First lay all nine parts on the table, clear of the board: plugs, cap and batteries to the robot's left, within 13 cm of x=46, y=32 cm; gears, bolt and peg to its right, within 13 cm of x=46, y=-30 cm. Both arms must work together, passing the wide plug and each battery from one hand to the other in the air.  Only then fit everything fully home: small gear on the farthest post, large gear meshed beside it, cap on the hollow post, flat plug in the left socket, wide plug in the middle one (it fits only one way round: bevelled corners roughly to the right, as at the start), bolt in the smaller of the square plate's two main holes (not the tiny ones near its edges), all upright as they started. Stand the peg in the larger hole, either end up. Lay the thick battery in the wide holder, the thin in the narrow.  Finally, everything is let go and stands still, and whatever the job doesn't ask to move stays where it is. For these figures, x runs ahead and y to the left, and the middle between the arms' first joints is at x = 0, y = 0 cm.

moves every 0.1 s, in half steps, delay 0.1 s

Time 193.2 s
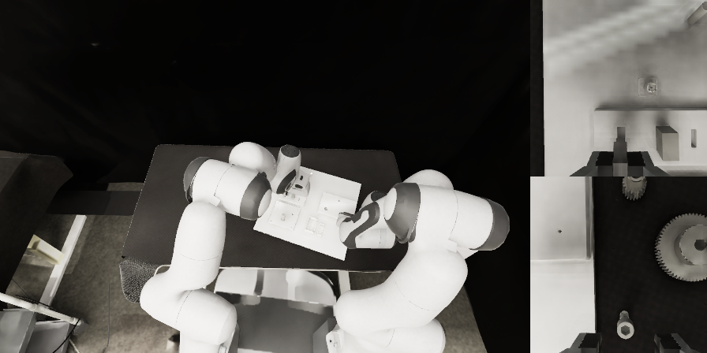C555 R597782372501600499593499463036e590633319 L525780421500600500594500466009e480652346

R500528512 L503516506
R502526512 L503518506
R502526512 L503520506
R503526510 L503520506
R501522508 L503520506
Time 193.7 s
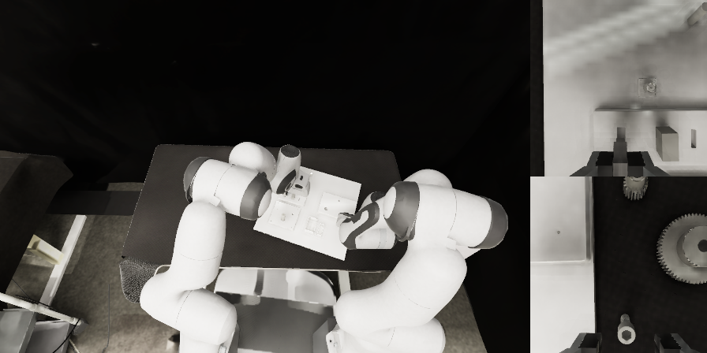C555 R598783373501600500593499463036e591634321 L525781421500600500594500466009e480652347

R499516506 L503520506
R499508504 L503520506
L503518506
R500494498 L503514506
R500490498 L503508506
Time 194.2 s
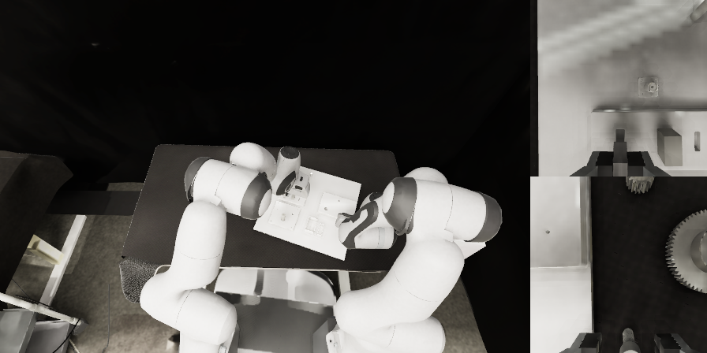C555 R598786374500600499593500464036e592637325 L525782421501600501594500466009e480653347

R501490496 L503508506
R501490496 L503508506
R501490496 L503508506
R501490496 L501508506
R501490496 L501508504
R501490496 L501508504
R501492496 L501508504
R499494494 L501508504
R499496492 L501508504
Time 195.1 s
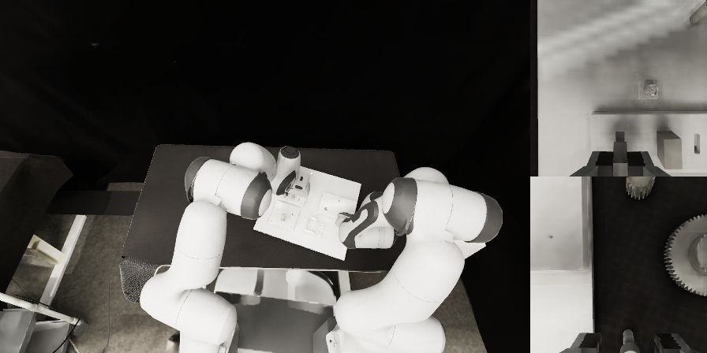C555 R598785375500600500593500464036e592636324 L525782422501600501594500466009e480653347

R499498494 L501508504
R499500496 L501508504
L501508504
L501508504
L501508504
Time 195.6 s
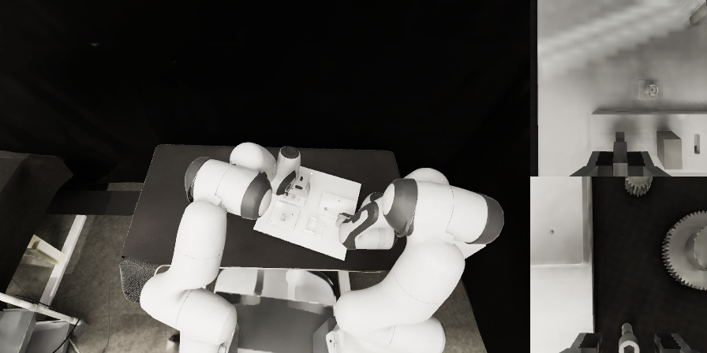C555 R598785374500600500593500464036e592636323 L525782422501600501594500466009e480653347

L501508504
R500502500500502502463 L501508504
R500502500500502502463 L501508506
R500502500500500502479 L501508506
R500502500500500502489 L503508508
R500502500500500502489 L503508508
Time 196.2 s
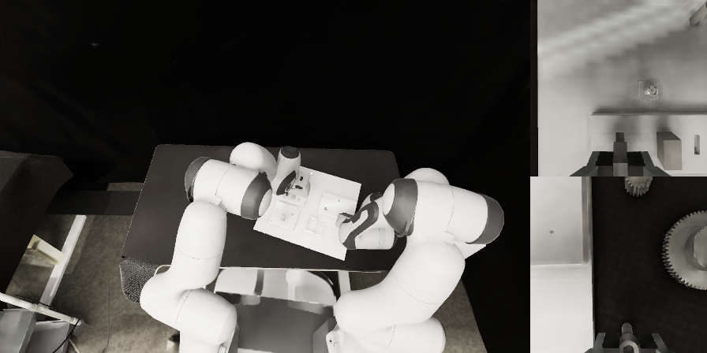C555 R598785374500600500593500463011e592636323 L525782422501600501594500466009e480653347

R500502500500500500489 L503508508
L501508506
L501508506
L501508506
L501504506
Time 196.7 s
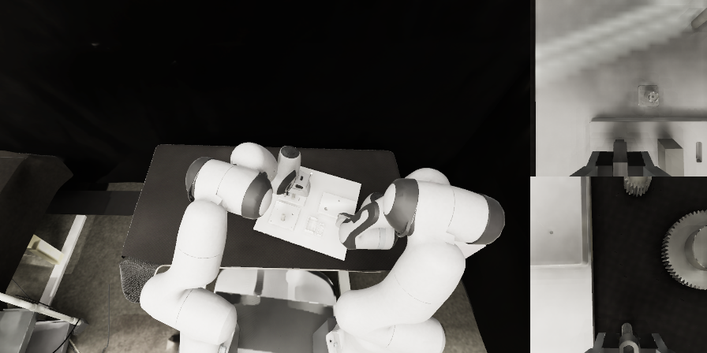C555 R598785374500600500593500463011e592636323 L526784423501600501594499466009e481654348

L501496506
L501492506
L501492506
L501492506
L501492506
L501492506
L501492506
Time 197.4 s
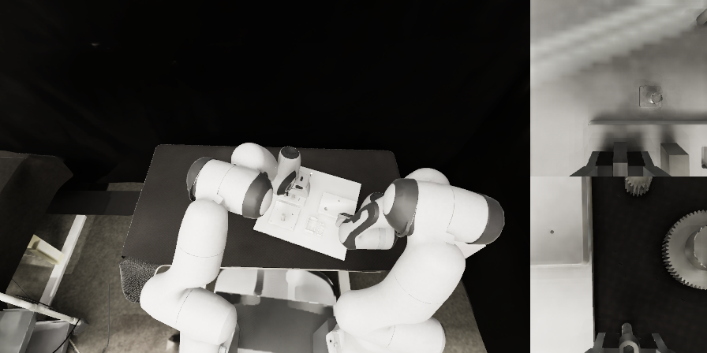C555 R598785374500600500593500463011e592636323 L526784423501600500594499466009e481655349

L501492506
L501492506
L501492506
L501492506
L501492506502500500515
L503492506502500500515
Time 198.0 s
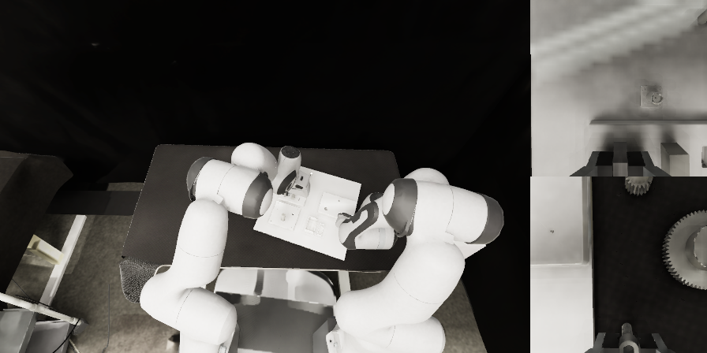C555 R598785374500600500593500463011e591636323 L526784423500600500594500466009e481655349

L503492506502500498515
hold
L496506487
L494508485
L494508485
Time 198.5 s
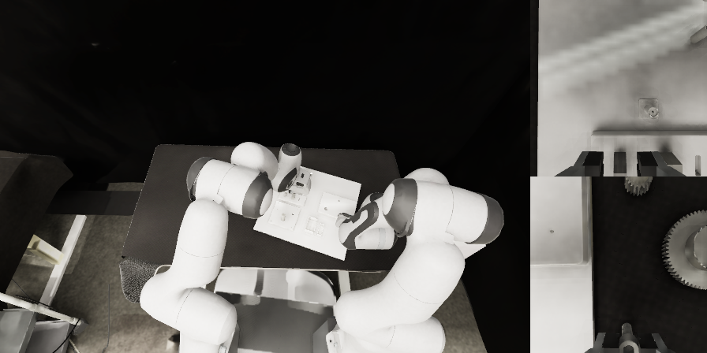C555 R598785374500600500593500463011e591636323 L527783426501600501594499466023e481655349

L496504487
L497502490
R500478500 L497476492
R500454500 L499452494498500500500
R475440509 L481436493
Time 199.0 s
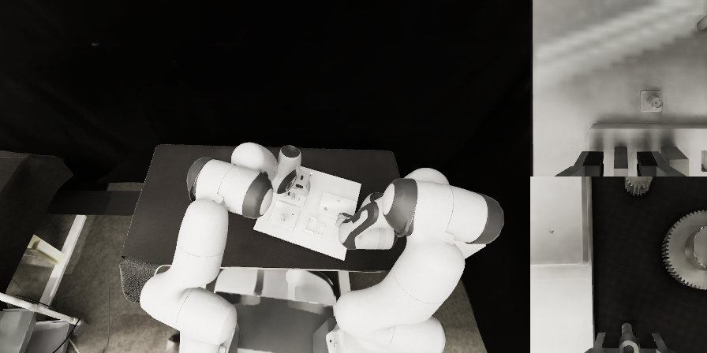C555 R597785374500600500593500463011e591635322 L526783424501600501594500466023e480654348

R451428518 L461426491
R435422521 L447426489
R422432526 L425440486
R414444527 L413456484
R407454528500500500490 L405468483
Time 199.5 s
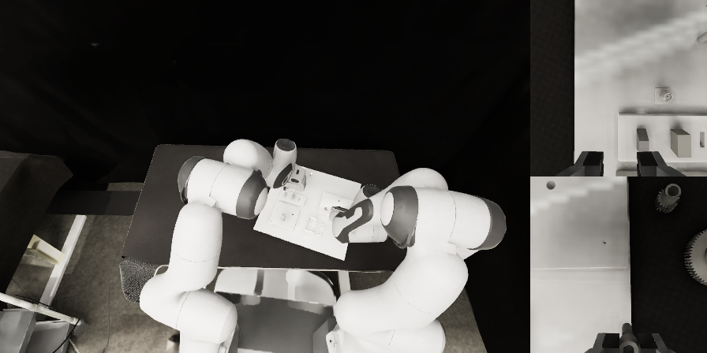C555 R587777378500600501593500464011e587632317 L517774425500600501594501467023e476649345

R426466522 L426476482
R426470526 L427480484
R425472530 L427480486
R417472535 L419480489
R430476529 L433482491
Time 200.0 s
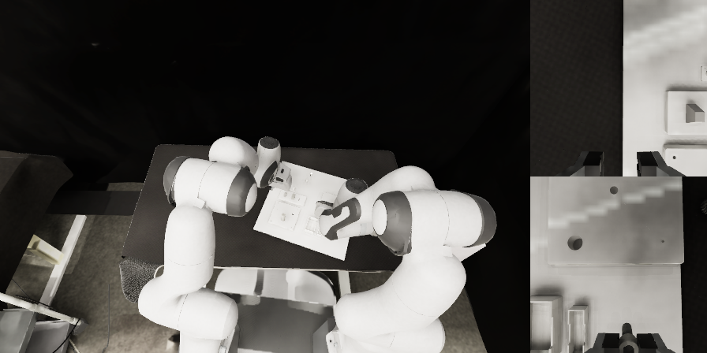C555 R573774382500600501594501465011e582631316 L503774424499600499594500467023e470645343

R425480530 L427482490
R421486532 L424484492
R412488537 L416486491
R427492533 L432486493
R423500536 L428488492
